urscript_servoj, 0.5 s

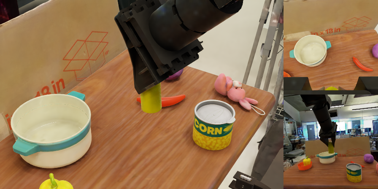R joints -7 109 89 -25 0 0, 494 -61 146, 70 -9 -71, -12 -99 0, 26. Camera 198 367 494, 48 -66 -58, -81 -58 0
servoj([-0.1222, 1.9045, 1.5510, -0.4337, 0.0021, -0.0005])
rq_move(166)

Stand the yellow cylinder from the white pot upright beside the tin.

servoj([-0.1845, 1.7036, 1.2336, -0.2452, 0.0039, 0.0063])
rq_move(255)
